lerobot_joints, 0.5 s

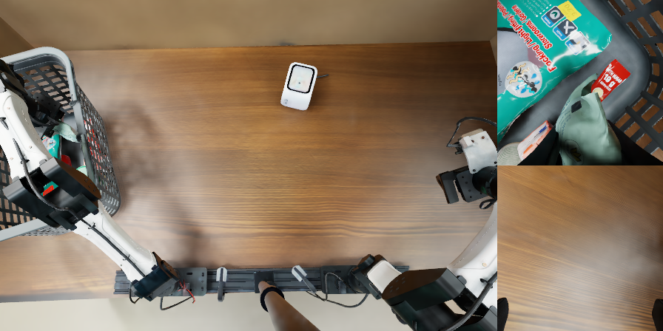R joints -49 76 72 -61 -15 -67, 235 -453 235, 47 -15 -87, 29 -90 31, 103. L joints 36 133 131 -77 -1 -30, 398 545 158, 16 13 -98, 90 -43 9, 27. Camera 37 37 912, 31 0 -95, -1 -100 0
{"right_j1.pos": -49.1, "right_j2.pos": 75.7, "right_j3.pos": 72.1, "right_j4.pos": -61.0, "right_j5.pos": -15.3, "right_j6.pos": -67.1, "right_grip.pos": 100, "left_j1.pos": 36.2, "left_j2.pos": 132.6, "left_j3.pos": 131.0, "left_j4.pos": -76.8, "left_j5.pos": -1.2, "left_j6.pos": -29.5, "left_grip.pos": 26}

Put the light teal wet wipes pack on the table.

{"right_j1.pos": -49.1, "right_j2.pos": 75.7, "right_j3.pos": 72.1, "right_j4.pos": -61.0, "right_j5.pos": -15.3, "right_j6.pos": -67.1, "right_grip.pos": 100, "left_j1.pos": 37.4, "left_j2.pos": 131.3, "left_j3.pos": 135.5, "left_j4.pos": -80.7, "left_j5.pos": 0.6, "left_j6.pos": -28.6, "left_grip.pos": 22}
